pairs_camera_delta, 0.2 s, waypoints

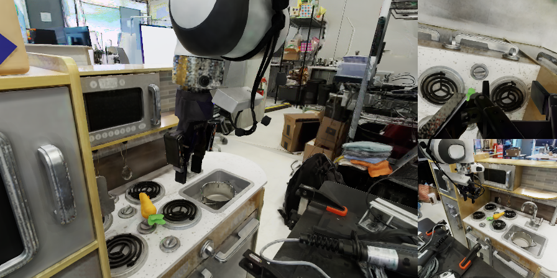R -39 68 464, -11 95 30, -46 22 -86, 54. Camera 542, 4 -93 -36

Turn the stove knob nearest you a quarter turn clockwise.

position x=-42 y=+64 z=+69 rotation rx=+2.6 ry=-2.2 rz=-3.5 grip=-1
